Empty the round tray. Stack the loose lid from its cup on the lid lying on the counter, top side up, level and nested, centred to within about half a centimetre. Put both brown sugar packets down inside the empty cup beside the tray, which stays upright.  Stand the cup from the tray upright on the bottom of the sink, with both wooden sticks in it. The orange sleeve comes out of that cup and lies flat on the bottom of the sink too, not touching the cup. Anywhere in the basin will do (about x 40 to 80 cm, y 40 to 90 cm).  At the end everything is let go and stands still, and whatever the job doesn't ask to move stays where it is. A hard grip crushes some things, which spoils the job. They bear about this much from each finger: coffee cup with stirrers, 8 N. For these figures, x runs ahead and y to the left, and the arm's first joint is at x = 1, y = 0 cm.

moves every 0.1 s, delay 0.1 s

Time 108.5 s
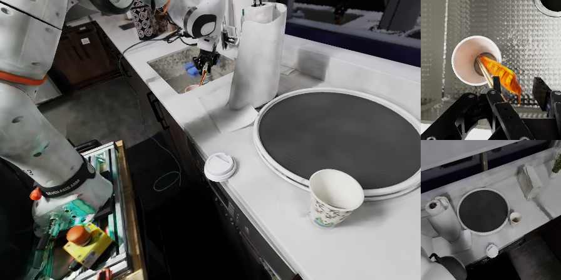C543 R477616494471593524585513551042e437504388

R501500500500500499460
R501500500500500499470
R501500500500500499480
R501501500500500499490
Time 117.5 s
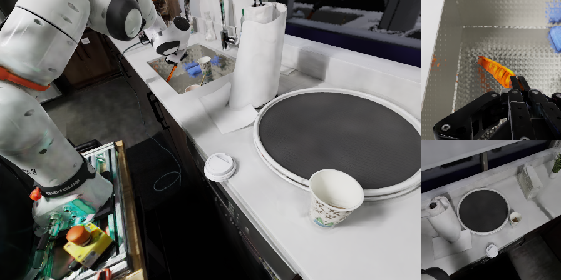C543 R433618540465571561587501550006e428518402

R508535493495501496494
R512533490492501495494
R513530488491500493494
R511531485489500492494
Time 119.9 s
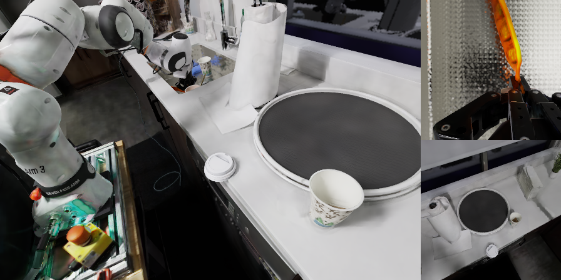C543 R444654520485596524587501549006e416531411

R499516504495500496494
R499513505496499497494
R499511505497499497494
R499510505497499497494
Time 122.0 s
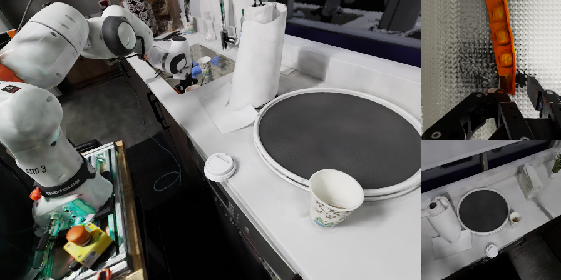C543 R444659521489598519587500549030e414538413

R500497499
R500498500
hold
hold
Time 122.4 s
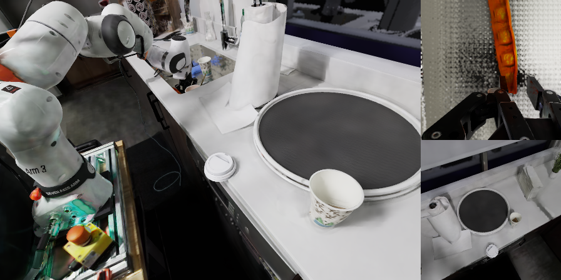C543 R444659521489597519587500549030e414537413

hold
hold
hold
R501488501
R501476501
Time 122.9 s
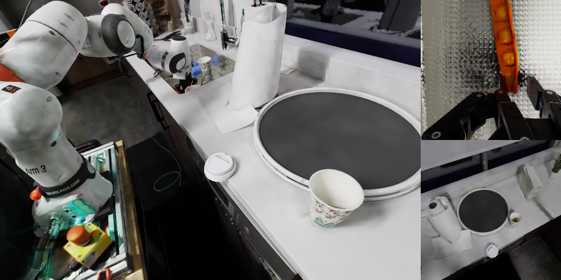C543 R444658520489597519587500550030e414536413

R500459500500500500540
R498446498500500500540
R495436495499500500540
R492431490498500500540
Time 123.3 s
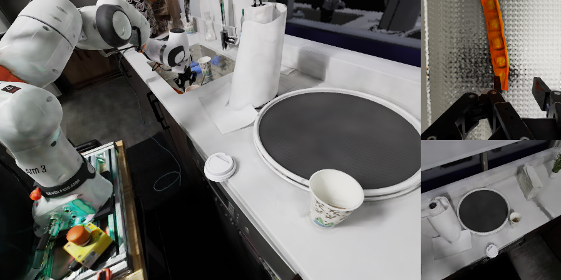C543 R445648523489597522587499549047e413529412

R488430486497500500536
R486430483496500500527
R484432480496501500518
R484433479496502499508
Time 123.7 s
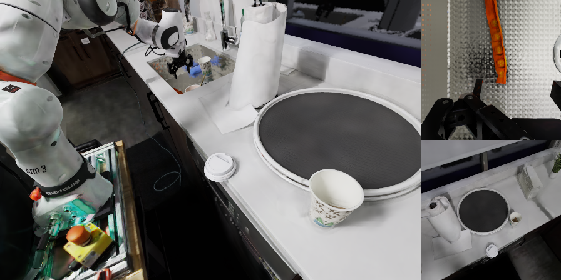C543 R442626522488597523586499551084e411513408

R482434478496503499500
R480435477496503499500
R480438476496503499500
R481441477496503499500
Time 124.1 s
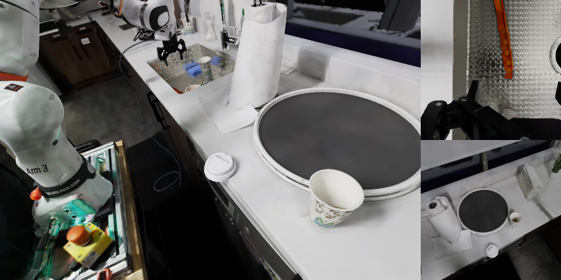C543 R436606519487597522586500551088e407499401

R489460481496503498500
R497479485496503497500
R503494489496503497500
R505503492496503497500
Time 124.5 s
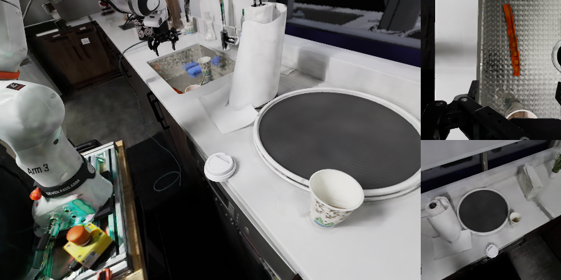C543 R431593516486596522586501551088e404490395

R506504495497502497500
R506501498497502497500
R504499500498502497500
R502499501
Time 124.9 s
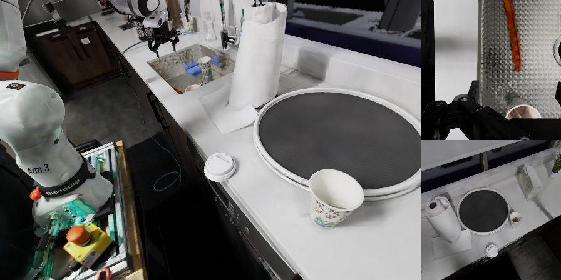C543 R432594514488597520586500550088e403489395

R501498502
R501498502
R502498502
R502499502
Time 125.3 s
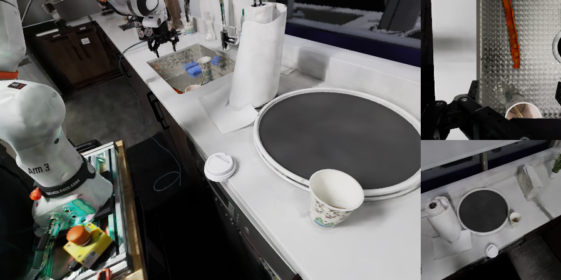C543 R432594513489598519587500549088e403489395

R501499502
R500500502
R500501502
R500502501
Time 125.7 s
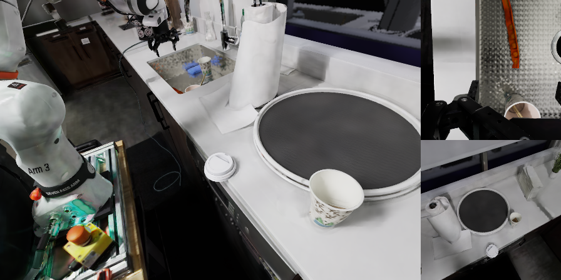C543 R432593514489598519587500549088e403489395

R500502501
R500502501
R500502501
R500502501
R500502501
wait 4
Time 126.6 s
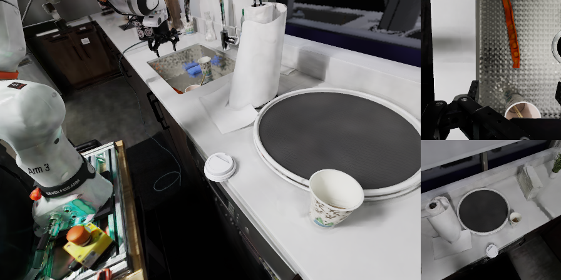C543 R432594514489598519587500549088e403489395

hold
hold
hold
hold
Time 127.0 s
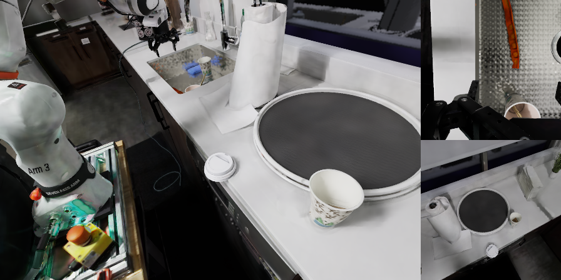C543 R432594514489598519587500549088e403489395

hold
hold
hold
hold
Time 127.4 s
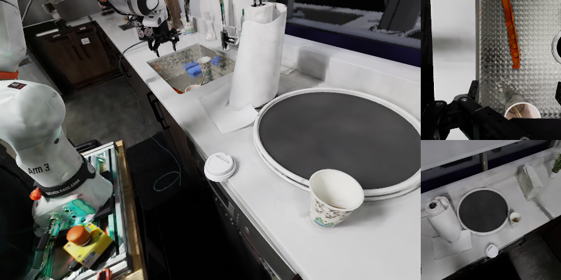C543 R432594514489598519587500549088e403490395

hold
hold
hold
hold
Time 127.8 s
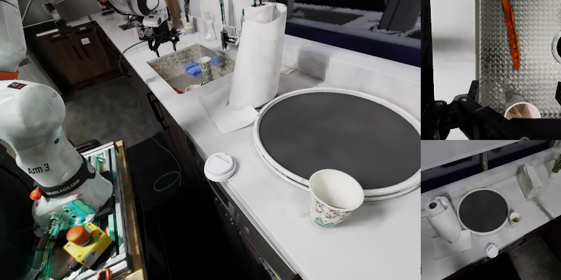C543 R432594514489598519587500549088e403490395

done
